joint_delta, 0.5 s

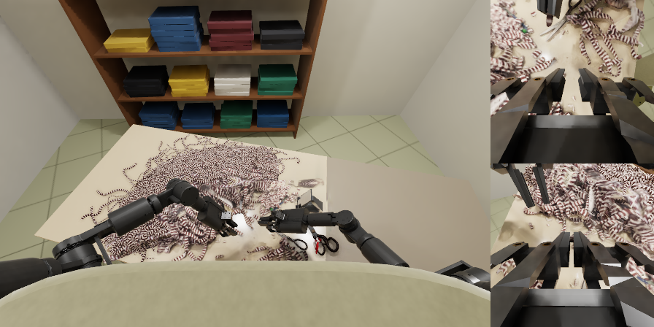R joints -76 83 69 -49 75 48 -96, 504 -60 126, 26 73 -63, 94 -34 -1, 5. L joints -113 -95 142 -59 -40 59 54, 471 64 127, -4 -48 -87, -100 3 3, 21. Torso joints 374. Base. Camera 120 0 980, 64 2 -77, 0 -100 -2

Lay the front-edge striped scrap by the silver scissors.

R489494516505508473507496 L504490523503559501419501
